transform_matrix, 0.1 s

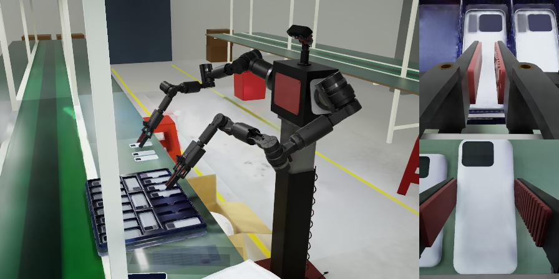R 648 -544 36, 58 0 -82, 0 -100 0, 54. L 641 113 75, 64 0 -77, 0 -100 1, 12. Camera 1025 1675 871, -32 -88 -34, -94 34 0
right matrix: 0.818 0.000 0.576 0.648 -0.001 -1.000 0.002 -0.544 0.576 -0.003 -0.818 0.036; gripper: 0.054
left matrix: 0.768 0.003 0.641 0.641 0.007 -1.000 -0.004 0.113 0.641 0.008 -0.768 0.075; gripper: 0.012

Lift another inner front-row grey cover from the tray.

right matrix: 0.819 -0.004 0.574 0.648 -0.006 -1.000 0.002 -0.544 0.574 -0.005 -0.819 0.029; gripper: 0.048
left matrix: 0.768 0.004 0.641 0.641 0.008 -1.000 -0.003 0.114 0.641 0.008 -0.768 0.065; gripper: 0.014
